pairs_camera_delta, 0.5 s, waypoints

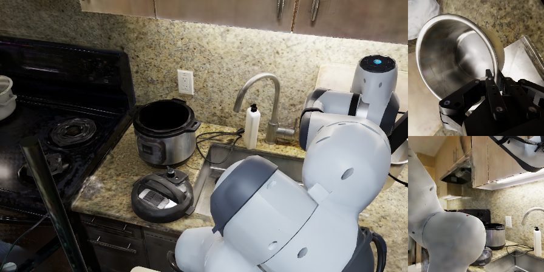R 447 46 957, 28 56 78, -74 64 -19, 9. Camera 1098, 0 -78 -62

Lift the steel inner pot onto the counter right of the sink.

position x=+84 y=+105 z=+70 rotation rx=-1.4 ry=+9.2 rz=+3.3 grip=-9
